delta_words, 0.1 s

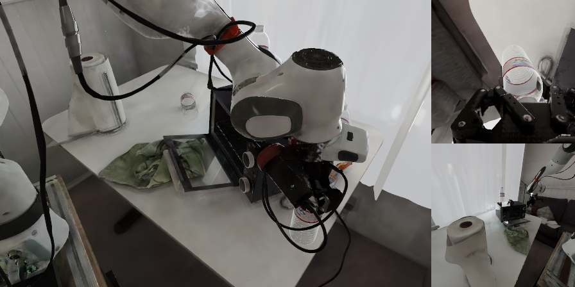R 181 497 401, 14 99 6, -38 0 93, 61. Camera 634, -4 62 78, 100 6 0

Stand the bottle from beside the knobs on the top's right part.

R left 2 up 4 tipaway 0 close 40
